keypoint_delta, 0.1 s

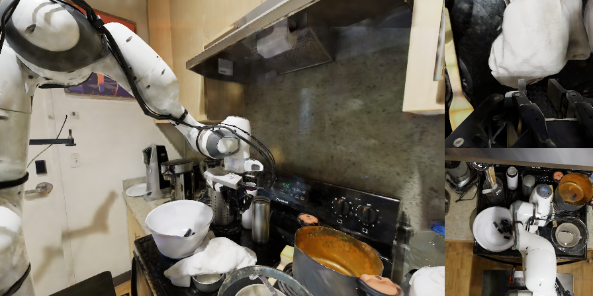R 45 321 609, 0 100 1, -74 -1 67, 27. Camera 502, 0 13 99, 100 1 0

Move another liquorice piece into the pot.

R465495519511499507510502493
